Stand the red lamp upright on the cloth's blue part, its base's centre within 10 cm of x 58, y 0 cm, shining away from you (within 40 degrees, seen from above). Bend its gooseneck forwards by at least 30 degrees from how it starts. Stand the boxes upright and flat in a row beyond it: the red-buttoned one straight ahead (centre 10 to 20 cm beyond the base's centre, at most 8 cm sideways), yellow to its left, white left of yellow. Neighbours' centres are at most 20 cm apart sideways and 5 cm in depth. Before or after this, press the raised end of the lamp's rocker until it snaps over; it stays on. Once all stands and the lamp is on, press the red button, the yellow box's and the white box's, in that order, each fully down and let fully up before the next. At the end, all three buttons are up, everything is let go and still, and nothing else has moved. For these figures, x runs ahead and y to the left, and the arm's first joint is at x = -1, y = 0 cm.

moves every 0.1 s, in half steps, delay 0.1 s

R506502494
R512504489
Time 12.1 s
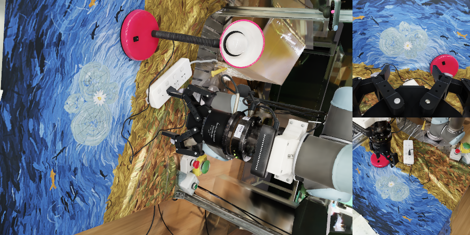C646 R620602183498600502474501403083

R541510461500496500500
R564514435500492500500
R599522400500488500500
R627530374500484500500
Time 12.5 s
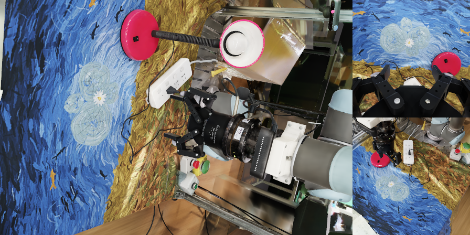C646 R625604178499600502476501403083

R646536355500484500500
R658540344500482500500
R664542340500482500500
R667544337500482500500
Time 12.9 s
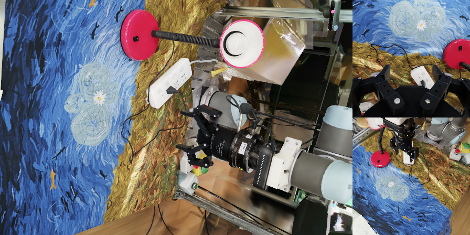C646 R640608163499600501482501402083

R669544337500482500500
R669546335500482500500
R671546336498480499500
R671546336498480499500
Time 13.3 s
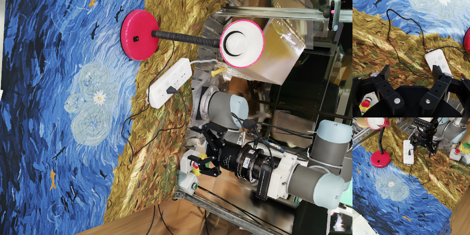C646 R660613143499600501489501401083

R671546336498480499500
R671546336498482499500
R671546336500482500500
R670546338500482500500
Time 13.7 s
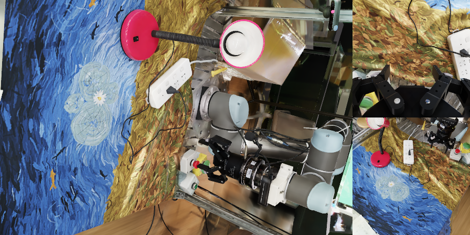C646 R681618123499600501498501400083

R670546338501482498500
R672544340501482498500
R669544342501482498500
R668542345498482499500
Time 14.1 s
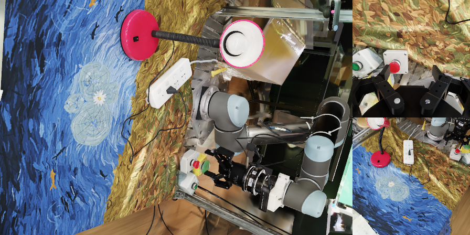C646 R703624100500600501506501400083

R650538362498484499500
R631532379498486499500
R598524410500488500500
R570518437500492500500
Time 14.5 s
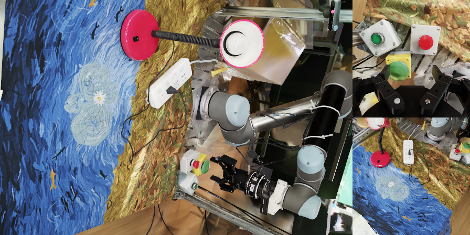C646 R719628085500600500512500401083

R542510462
R524506479
R512502489
R506502496
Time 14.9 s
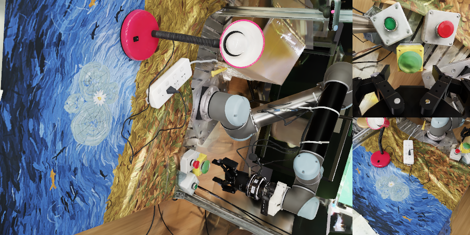C646 R726630079500600500515500401083

hold
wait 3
R500508500
R500516500
R500548500
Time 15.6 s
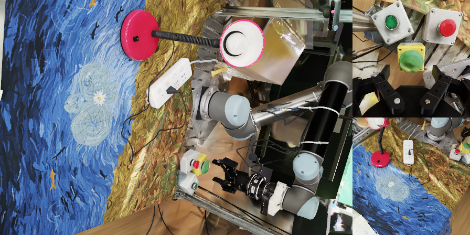C646 R726631079500600500515500401083

R500574500
R500596500
R500608500
R500594500
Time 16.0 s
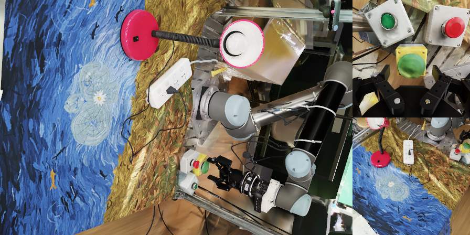C646 R726640079500600500515500401083

R500574500
R500548500500500500460
R500526500500500500460
R500514500500500500460
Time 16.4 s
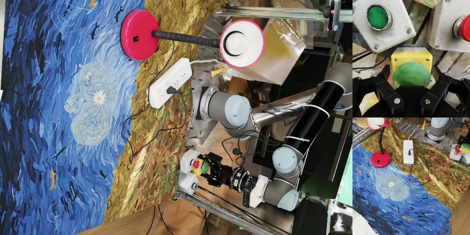C646 R726648079500600500515500401083

R500506500
R500498500500500500460
R501486503500500500460
R501454503500500500460
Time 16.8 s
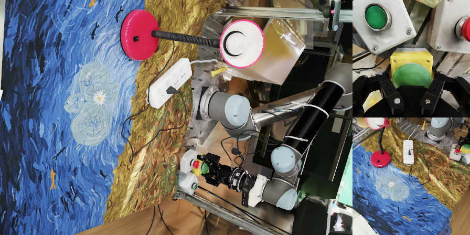C646 R726648079500600500515500401071

R501424503
R500384500
R500356500
R500356500
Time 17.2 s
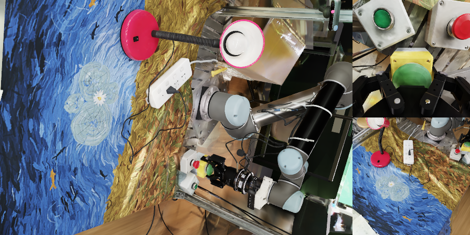C646 R726639079500600500515500401071

R500366500
R502398501
R502426501
R502454501
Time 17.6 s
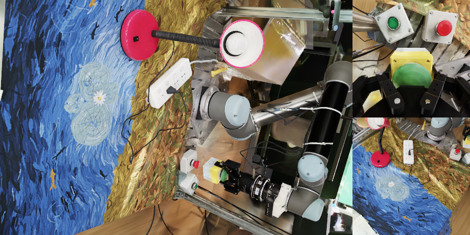C646 R726625079500600500515500401071

R500474500
R500486500
R500492500
R500496500
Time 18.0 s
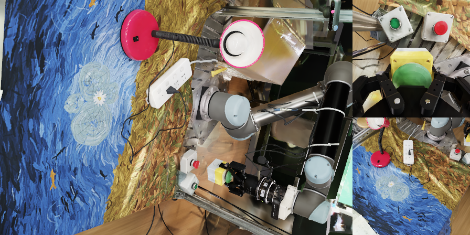C646 R726621079500600500515500401071

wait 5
R494500504
R487500508
R456498530500504500490
R428498552500508500490
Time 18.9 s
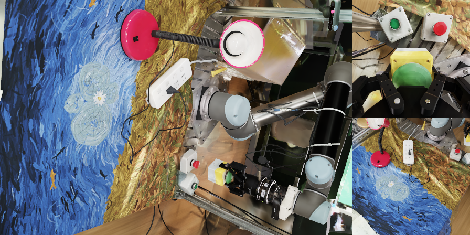C646 R725621080500600500515500401071

R389496579500512500490
R360494603500514500490
R338494619500516500490
R326494629500516500490
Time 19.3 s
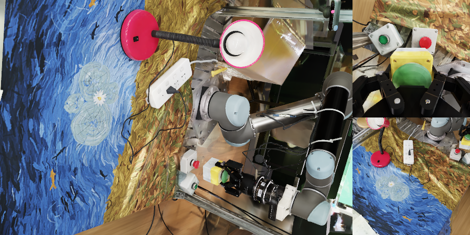C646 R714620087500600500511500401071

R318492635500518500490
R314492638500518500490
R312492639500518500490
R311494641500518500490
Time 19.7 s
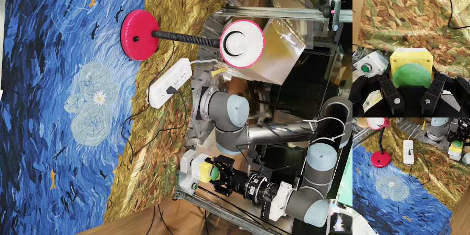C646 R692619103500600500504500400071

R311494641500518500490
R309496641500518500490
R309502641500518500490
R309506641500518500490
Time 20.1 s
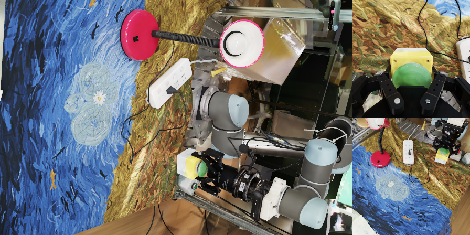C646 R666618121501600500495500400071

R309514641500518500490
R310522639500518500490
R312530639499518502490
R312538637499518502490
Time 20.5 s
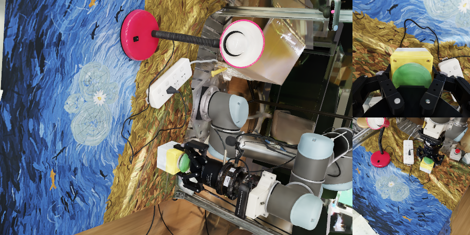C646 R646620136501600500488500401071

R312542637499518502490
R313544636500518500490
R313546636500518500490
R313548636500518500490
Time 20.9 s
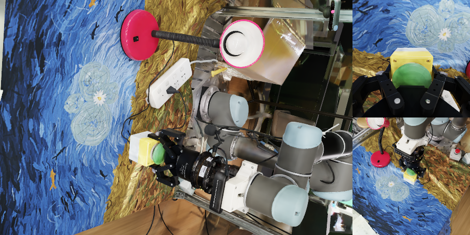C646 R621625154500600500480500402071

R313548636500518500490
R313548636500518500490
R322554628500518500490
R333562621500516500490
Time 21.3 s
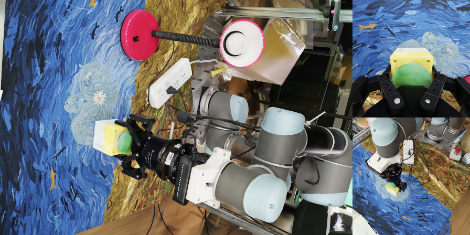C646 R598630170500600500473500404071

R366578596500514500490
R399594574500510500490
R435590548500508500490
R461580529
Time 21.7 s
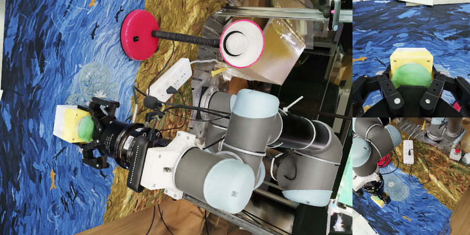C646 R584638180500600499468500405071

R478560514
R489542507
R497528503
R499518502
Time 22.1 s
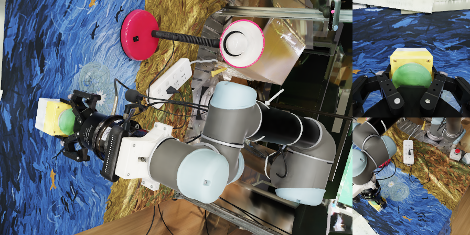C646 R580646183500600500467500406071

R500510500500500500514
R500506500500500500512
R500504500500500500512
R500502500500500500512
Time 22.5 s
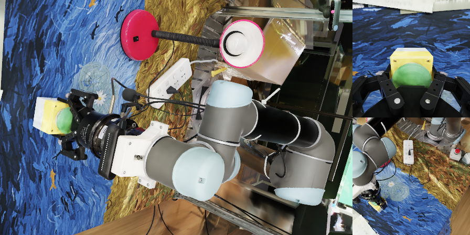C646 R580647183500600500467500406072

R500500500500500500510
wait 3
R500490500
R500482500
R501444498
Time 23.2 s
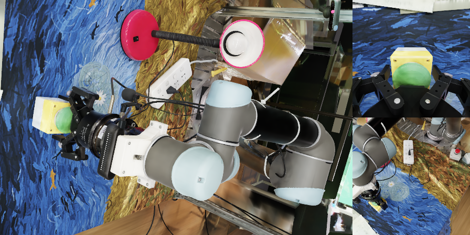C646 R580647183500600499467500406082

R500408500
R518382483500502500500
R534366467500504500500
R573392434500510500500
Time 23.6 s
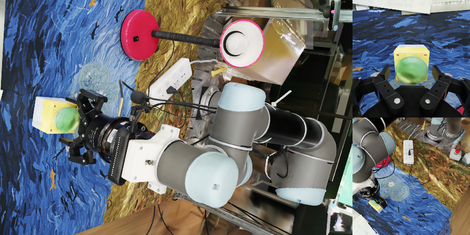C646 R581637182501600499466500406082

R605420402500514500500
R633452374499520497500
R654476356499522497500
R665488347497524497500
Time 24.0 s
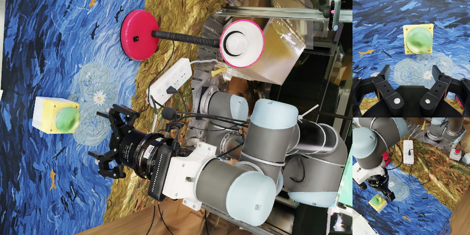C646 R594628171502600499460500408082

R671496342497524497500
R674500339497524497500
R677502338497524497500
R677502338497526497500
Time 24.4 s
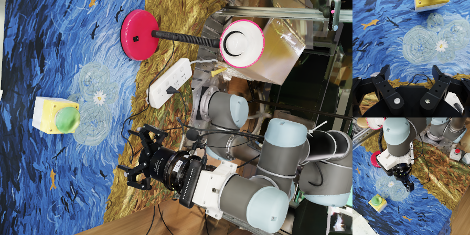C646 R614628151503600497451499413082

R677502338497526497500
R677502338499526497500
R677504338499526497500
R679504338497524497500
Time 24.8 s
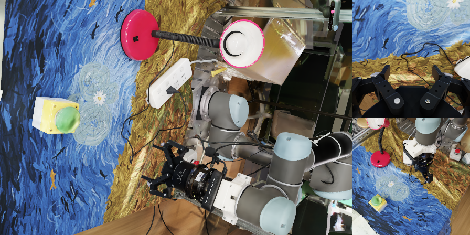C646 R633628134504600496443499418082

R679504338497524497500
R678504340497524497500
R678504340497524495500
R678504340497526495500
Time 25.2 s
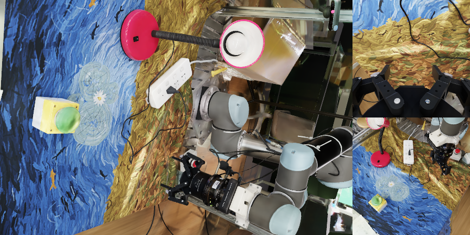C646 R657629112505600494433499425082

R678504340497526495500
R680504341497526497500
R680504341497526497500
R677504344497524497500
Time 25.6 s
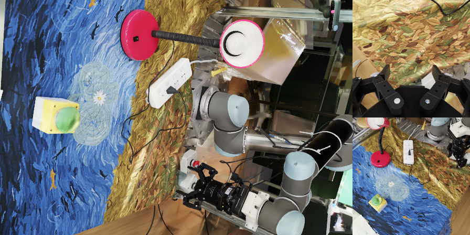C646 R675629095506600493426500432082

R674504347497524497500
R655504364497520497500
R634502383497518497500
R599502413499514497500
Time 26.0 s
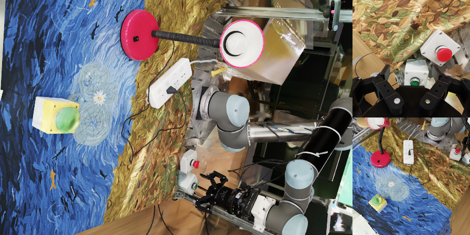C646 R695630077507599491420500440082

R571500439498510499500
R544500464
R524498479
R512498489
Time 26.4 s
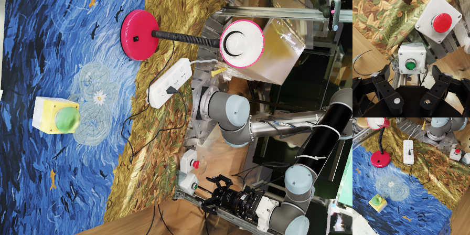C646 R706630068507599490417500444082

R506498494
R503498497
hold
hold
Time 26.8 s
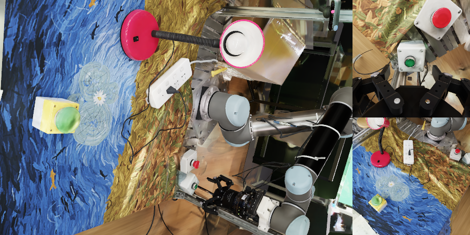C646 R706630067507599490417500445082

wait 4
R499510502
R499518502
R499548502
R497576503501502498500
R497596503
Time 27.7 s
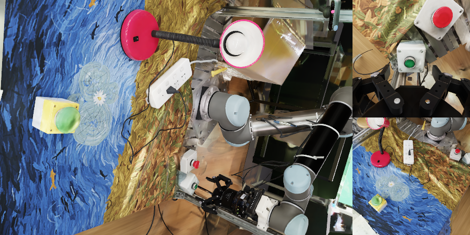C646 R706633067506599490417500444082

R499608502
R499592502
R499572502
R499546502500500500460
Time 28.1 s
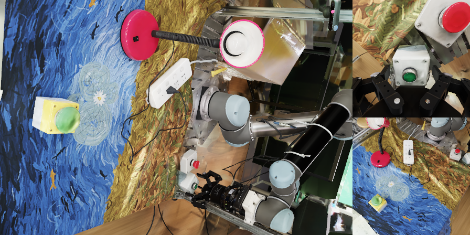C646 R706643067507599490417500445082

R499528502500500500460
R499514502500500500460
R499508502
R499498502500500500460
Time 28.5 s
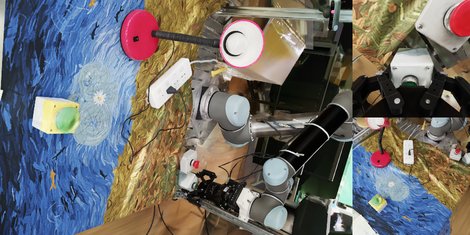C646 R706647067507599490417500445071

R501488503500500500460
R501456503502500501460
R499424502
R497402501
